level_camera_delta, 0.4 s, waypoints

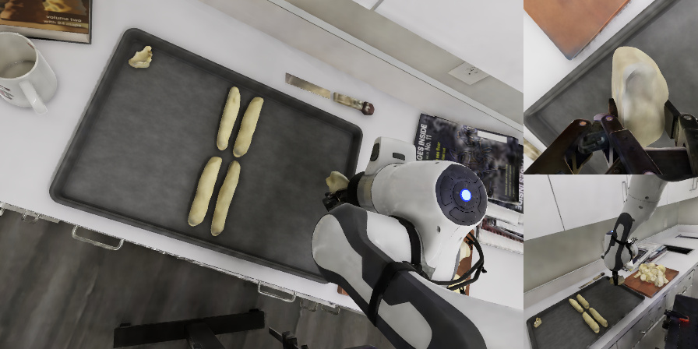R 381 625 118, 14 98 17, -81 21 -54, 45. Camera 724, 31 93 21, 95 -32 0

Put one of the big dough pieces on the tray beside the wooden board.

R461522556502469488460
